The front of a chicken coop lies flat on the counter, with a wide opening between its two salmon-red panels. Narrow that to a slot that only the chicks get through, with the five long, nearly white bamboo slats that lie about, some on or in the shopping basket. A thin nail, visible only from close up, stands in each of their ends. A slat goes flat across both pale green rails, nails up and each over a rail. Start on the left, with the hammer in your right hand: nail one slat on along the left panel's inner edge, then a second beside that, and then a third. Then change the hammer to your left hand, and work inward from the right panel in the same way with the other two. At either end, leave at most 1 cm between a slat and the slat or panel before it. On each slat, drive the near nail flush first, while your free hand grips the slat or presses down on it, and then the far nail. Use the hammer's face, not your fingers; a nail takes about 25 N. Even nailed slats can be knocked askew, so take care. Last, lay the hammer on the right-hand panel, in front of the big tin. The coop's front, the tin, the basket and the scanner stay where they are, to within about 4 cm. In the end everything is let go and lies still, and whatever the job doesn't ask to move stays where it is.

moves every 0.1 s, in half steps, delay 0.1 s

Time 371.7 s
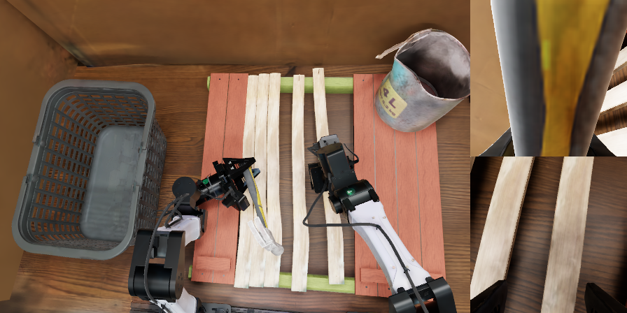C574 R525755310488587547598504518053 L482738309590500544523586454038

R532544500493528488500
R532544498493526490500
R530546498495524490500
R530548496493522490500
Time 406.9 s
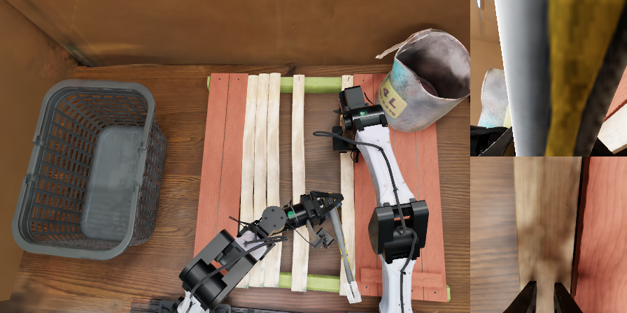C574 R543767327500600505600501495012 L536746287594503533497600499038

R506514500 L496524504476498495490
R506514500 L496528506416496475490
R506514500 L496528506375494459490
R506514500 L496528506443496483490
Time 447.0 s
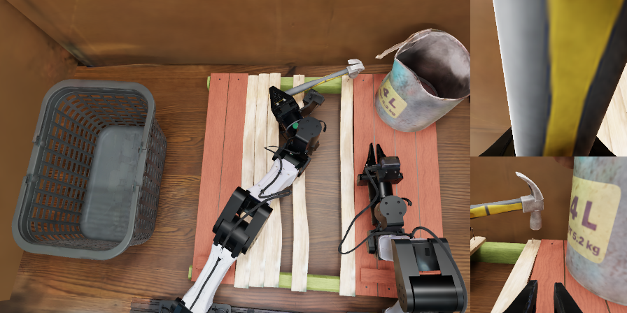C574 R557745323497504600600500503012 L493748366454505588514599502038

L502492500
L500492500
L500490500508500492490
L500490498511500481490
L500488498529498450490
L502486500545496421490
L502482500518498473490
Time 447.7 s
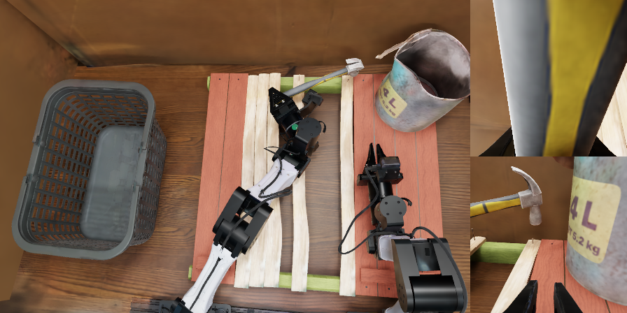C574 R557745323497504600600500503012 L493749365453505588529595510038

L500482500484502535490
L500484502451504595490
L502486502433506626490
L502486502469504558490
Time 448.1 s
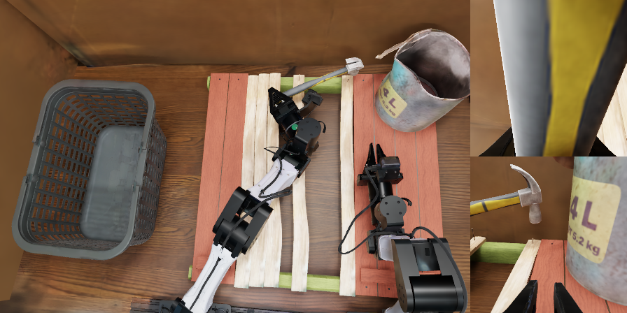C574 R557745323497504600600500503012 L493749365453505588505600498038

L502486502513500479490
L500500500540498426490
L500496500562496388490
L502492502531498448490
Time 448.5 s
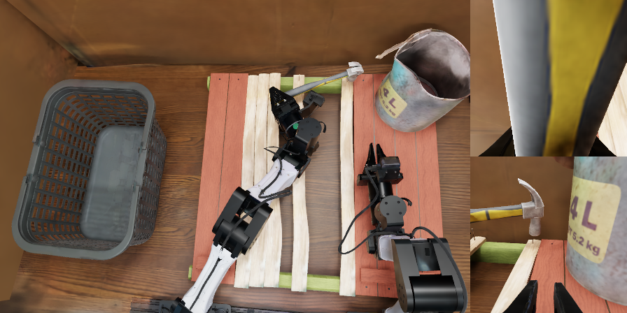C574 R557745323497504600600500503012 L493748365454505588523597507038

L502490502491502521490
L502494502453504589490
L502496502431506626490
L502496502469502558490
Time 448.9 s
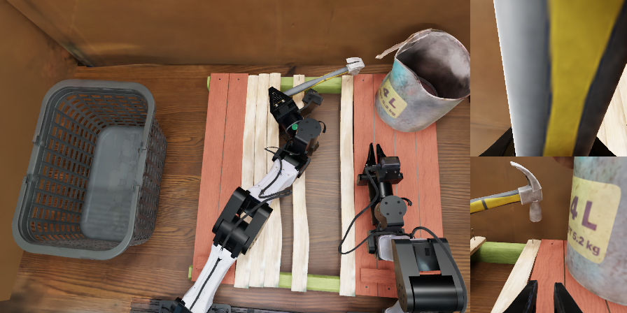C574 R557745323497504600600500503012 L493748365454504589506600498038

L502496502511500481490
L500502500540496426490
L500500500561496386490
L500496502531498446490
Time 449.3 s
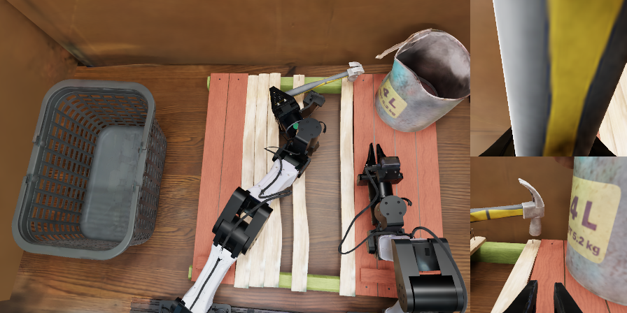C574 R557745323497504600600500503012 L493748365454505589524597507038

L500496502489500521490
L500500500451504589490
L500500502431504626490
L500500502469502558490
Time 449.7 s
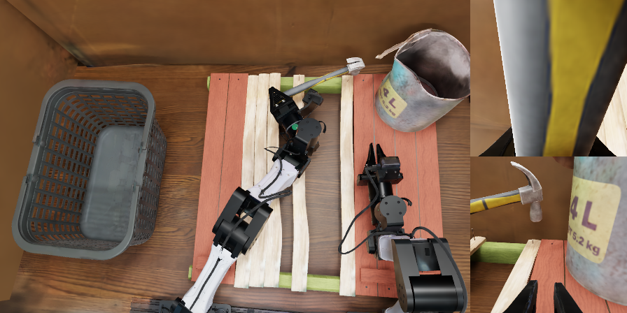C574 R557745323497504600600500503012 L493748365454504589506600498038

L500500502511500481490
L500504500542496423490
L500504500561494386490
L500500502529498448490
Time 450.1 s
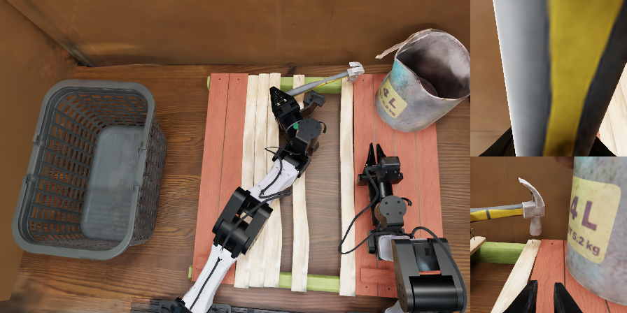C574 R557745323497504600600500503012 L493748365454504589524597508038

L500500502489500523490
L500502502451504589490
L500502502433504624490
L500504502469502558490
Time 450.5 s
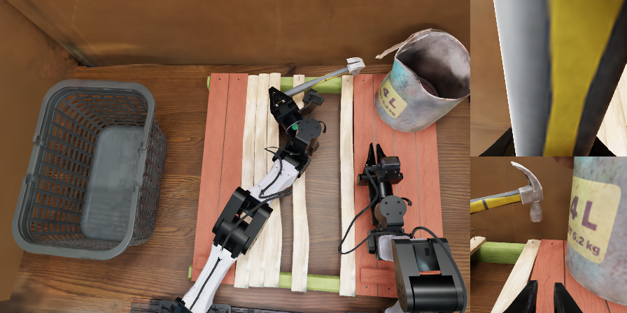C574 R557745323497504600600500503012 L493748365454504589506600498038

L500502502511500481490
L498508502541496421490
L500506502561496384490
L500504502529498448490
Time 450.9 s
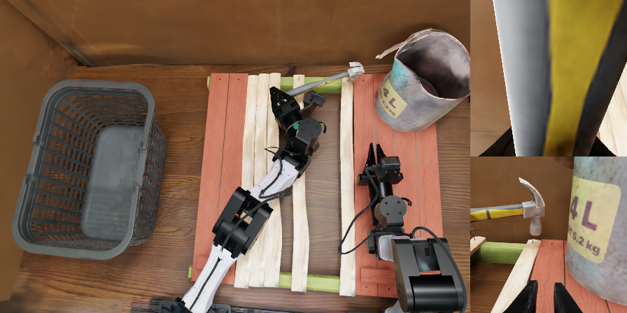C574 R557745323497504600600500503012 L493748365454504589524597508038

L498504502487500523490
L498506502451502591490
L498506502431504626490
L500506502467502558490
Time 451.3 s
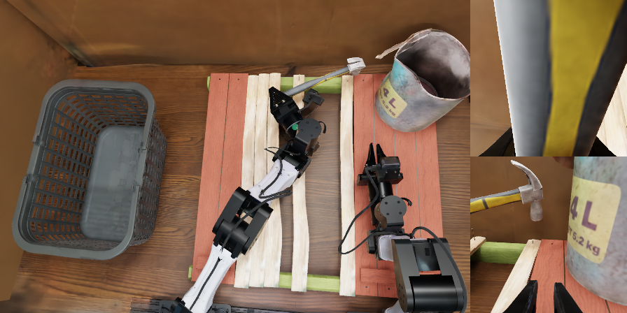C574 R557745323497504600600500503012 L493747365454504589506600499038

L500508502511498481490
L498510502541496421490
L498508502561494384490
L498508502529498448490
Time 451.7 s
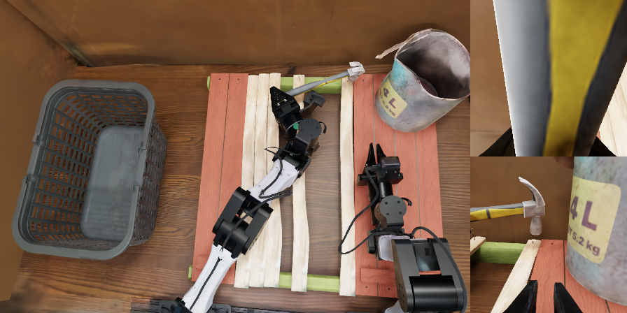C574 R557745323497504600600500503012 L493748365454504589524597508038

L498506502487500523490
L498508502451504591490
L498512502429504626490
L498512502467502560490
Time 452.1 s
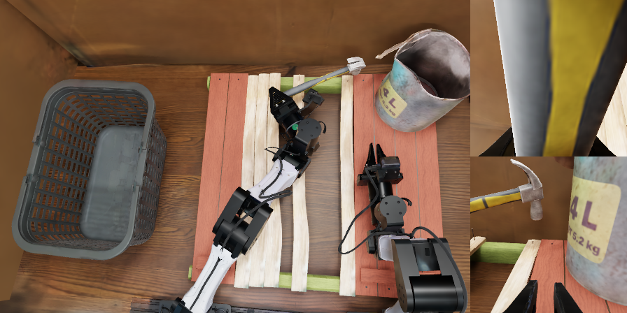C574 R557745323497504600600500503012 L493747365454504589507600499038

L500512502509498481490
L498512502541496421490
L498510502563494384490
L498508502529498446490
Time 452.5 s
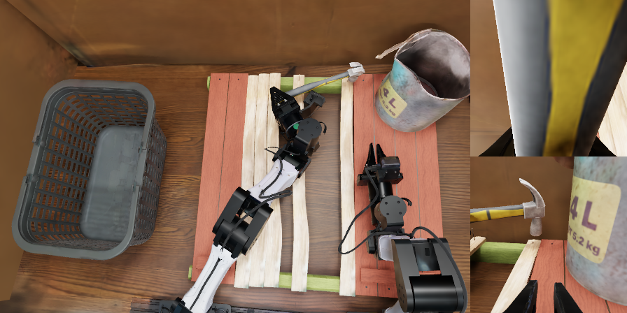C574 R557745323497504600600500503012 L493748365454504589524597507038

L498508502489500523490
L498512502451502589490
L498514502431504626490
L498514502467502558490
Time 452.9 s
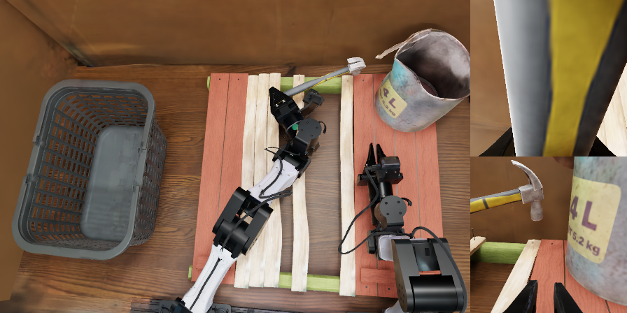C574 R557745323497504600600500503012 L493747365454504589507600499038

L498514502509498481490
L498516502520498463490
L498512502518498467490
L498512502509498483490
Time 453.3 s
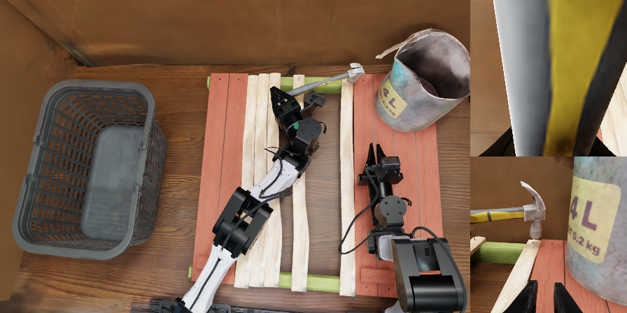C574 R557745323497504600600500503012 L493748365454504589511599501038

L498514502504498492490
L498514500
L498512502
L498512502
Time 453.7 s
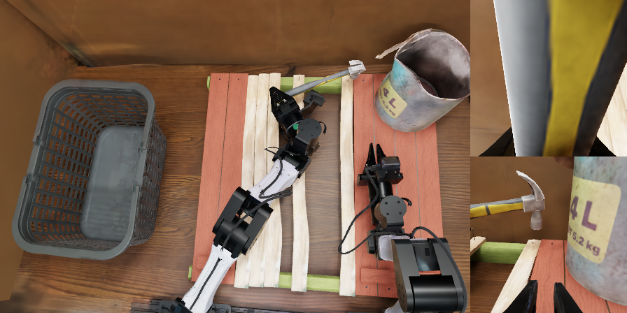C574 R557745323497504600600500503012 L493747365454504589515599503038

L498512502
L498510502
hold
L500496502
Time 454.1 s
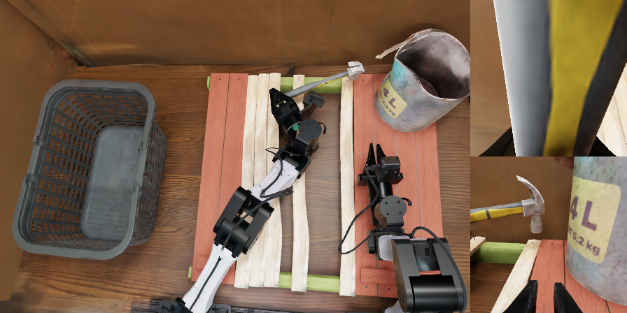C574 R557745323497504600600500503012 L493750365454505589514599502038

L500492502
L500492502
L496494506501500490490
L493496512499500482490
L493492512503500480490
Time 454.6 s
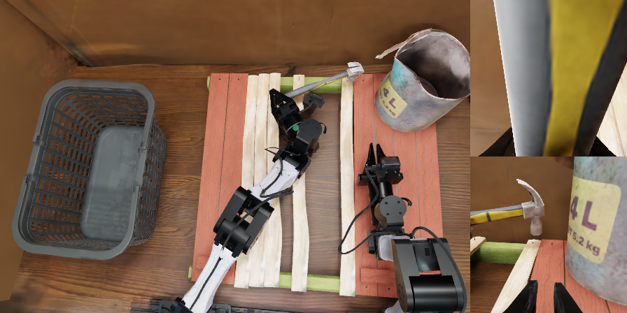C574 R557745323497504600600500503012 L493753365453508588514599498038

L495476512527498446490
L503466512549494417490
L507464510520500469490
L509462510486508533490
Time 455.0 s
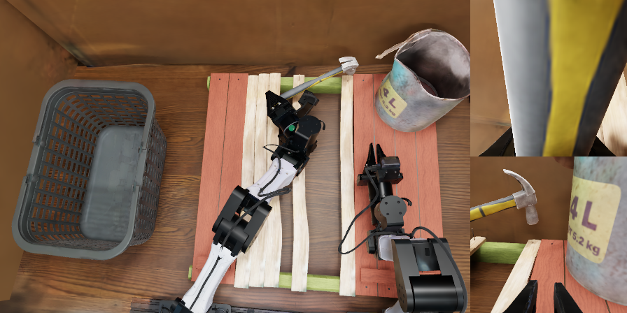C574 R557745323497504600600500503012 L491753366452510587537593510038

L506474506451514591490
L504482502431516626490
L504484504469510556490
L504484504511502479490
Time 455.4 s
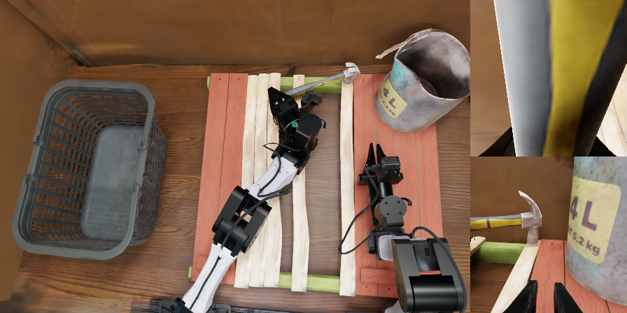C574 R557745323497504600600500503012 L492749367453508588503600493038

L500502498536496428490
L500496500558492390490
L500490500529498448490
L500490500489506521490
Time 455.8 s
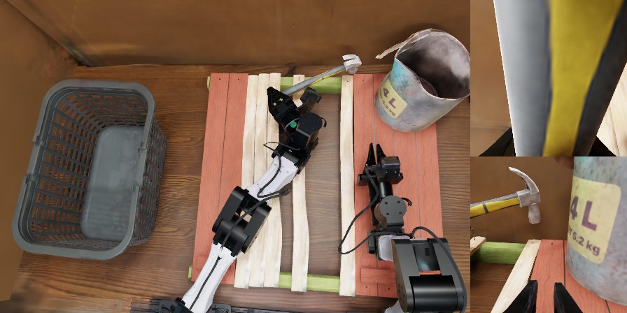C574 R557745323497504600600500503012 L492751367452509587535593509038

L500492500451512589490
L502494500431516624490
L502494500467510558490
L502494500511502479490
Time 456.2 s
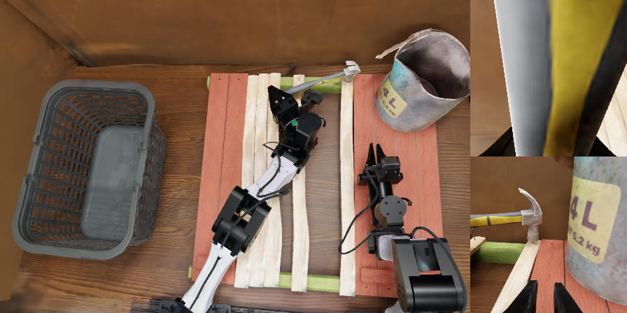C574 R557745323497504600600500503012 L492749367453508588502600492038

L500504498538496426490
L500500498560492388490
L500498498527498448490
L500498498487504523490
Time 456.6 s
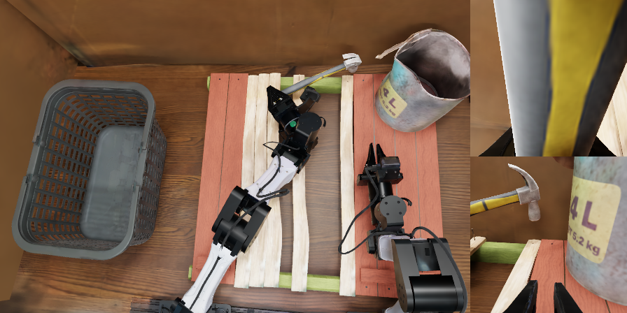C574 R557745323497504600600500503012 L492750367453509588536593510038

L500500498449512589490
L500500498429514626490
L500500498467508558490
L500500500509502481490
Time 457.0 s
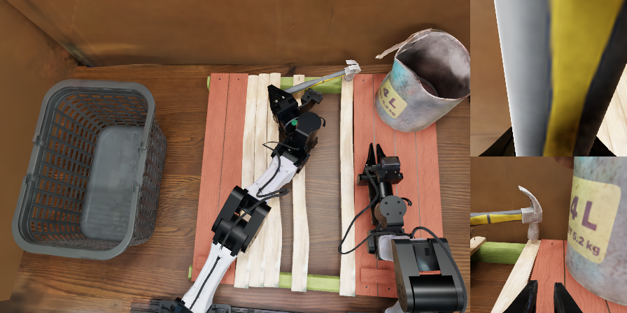C574 R557745323497504600600500503012 L492749367453508588501600492038

L500506498538496426490
L500504498560492388490
L500502498527498448490
L498502500485504523490
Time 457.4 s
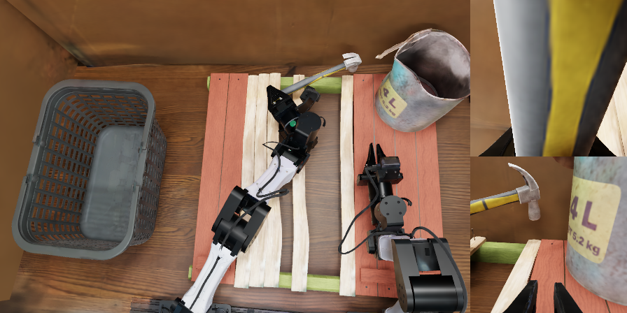C574 R557745323497504600600500503012 L492750367453508588536593511038

L498504498449510589490
L500504498429514626490
L500504498465508558490
L500506498507500482490
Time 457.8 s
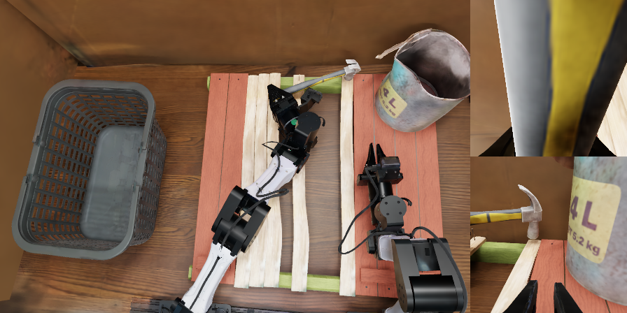C574 R557745323497504600600500503012 L491749368453508588501600492038

L500510498514498465490
L500504498514500471490
L500500500509500483490
L500500500504502492490
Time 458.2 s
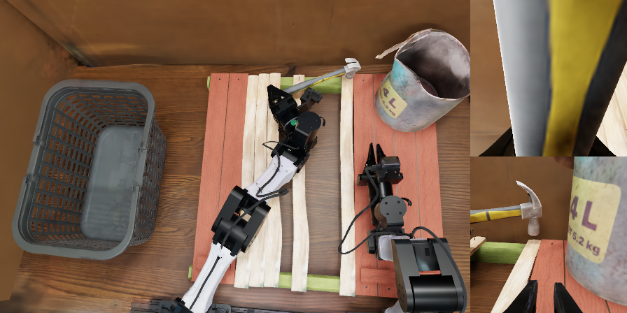C574 R557745323497504600600500503012 L491750367453509588514599497038

hold
hold
hold
hold
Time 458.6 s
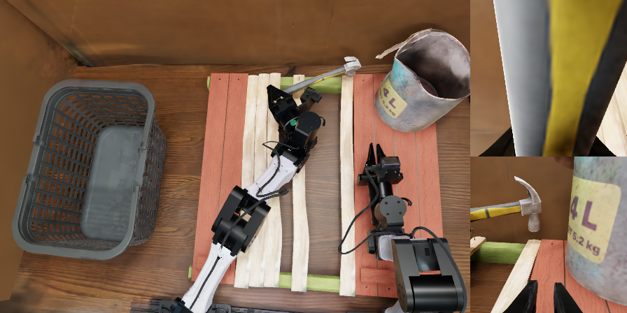C574 R557745323497504600600500503012 L491750367453509588516599498038

hold
hold
L500494498
L500490500
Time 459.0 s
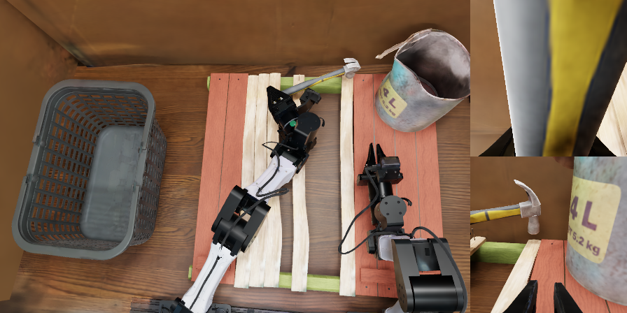C574 R557745323497504600600500503012 L491752367453510588516599497038

L500488500
L500488500
L500488500
L500482500504500496490
L500478498506500492490
L498470492509504483490
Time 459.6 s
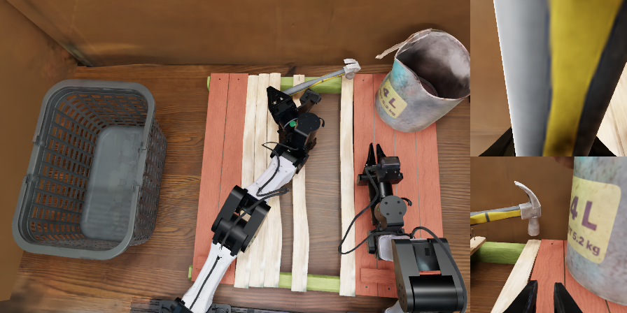C574 R557745323497504600600500503012 L491752367454510588516599497038

L495458484515508475490
L494444474518518467490
L494432468522524461490
L496430462523532457490
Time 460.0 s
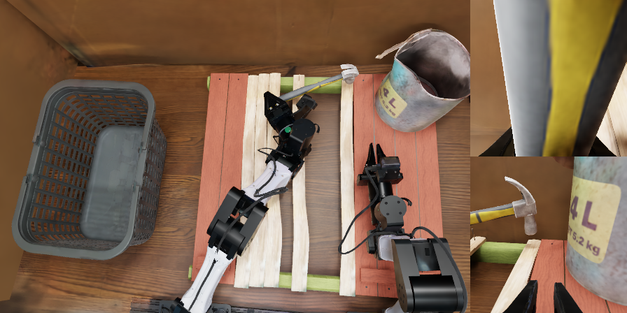C574 R557745323497504600600500503012 L489751362460512591527596499038

L498438460521538457490
L499454456518542461490
L501468454514544465490
L503480454510546467490
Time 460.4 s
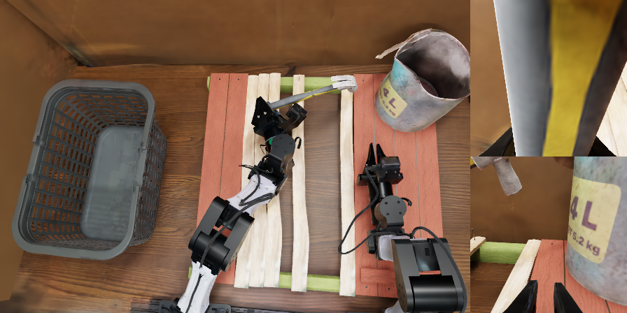C574 R557745323497504600600500503012 L485742354479507597548588504038

L505482452510548469490
L509482451510550473490
L513482449509552479490
R494502498496500500506 L517492447505556490490
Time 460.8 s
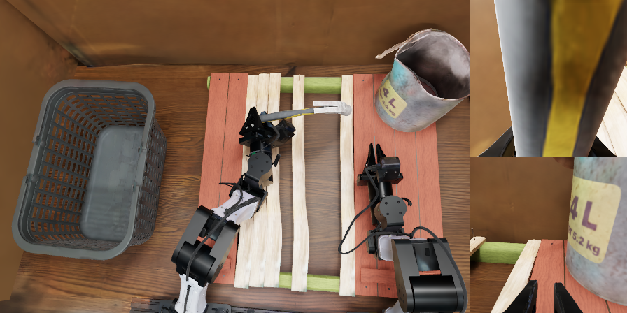C574 R557745323497504600600500503012 L483739346500501600562578499038

R488506495492500500506 L519500443502558500490
R471506492484500499508 L521508441500560508490
R461498486480502499506 L522512437501562512490
R451492483476504499509 L522512435503564514490
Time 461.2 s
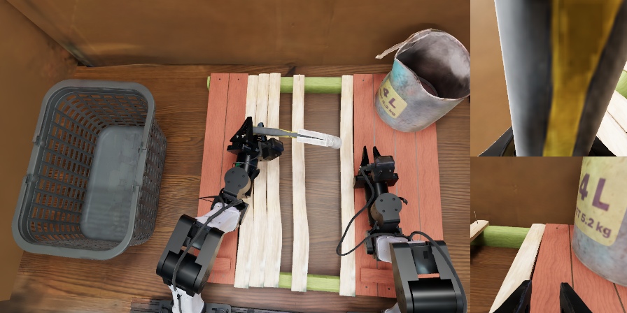C574 R552750321495517598600499505023 L481737337526498597563576485038

R447492483472506502506 L524514432505564518490
R443488485470508504508 L524518430503564520490
R442476493474510504506 L526524426503564520490
R442472497476512505509 L524526424503564520490
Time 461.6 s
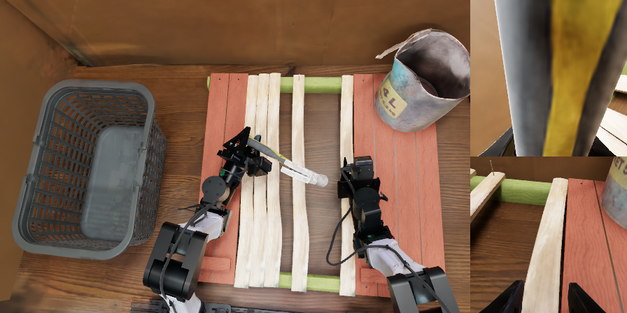C574 R541757315495544590600497507034 L481734329552495586554579472038

R442476497474512506506 L521530421501564520490
R440478498472514508509 L519534419501564520490
R436476498474514508506 L517536417501564518490
R432476500475512510509 L518540423499560518490
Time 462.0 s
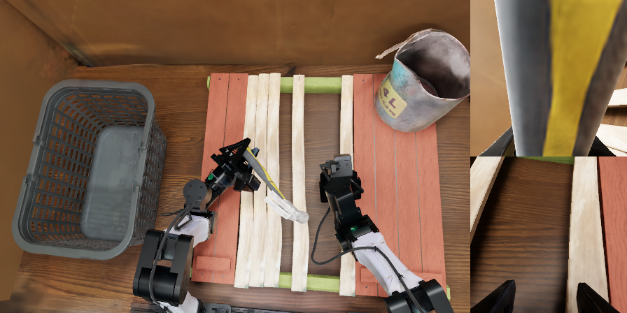C574 R530760311498565576600496506045 L481732319574494567540584464038

R434488500470512508506 L516544427497554516490
R456496505482512507500 L515544445493540512490
R458498504484510507505 L512548459488528509490
R460500500480510505505 L508548471486518507490
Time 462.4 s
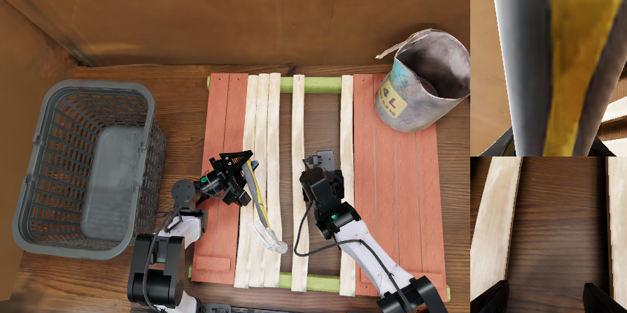C574 R522760308500577564600498503053 L482731311587494548527588462038

R456502501480508505500 L503548480484512507490
R462496506488506507500 L501548486482508505490
R468498504490504507500 L502548492484504505490
R470498502488504505500 L502550494482502503490
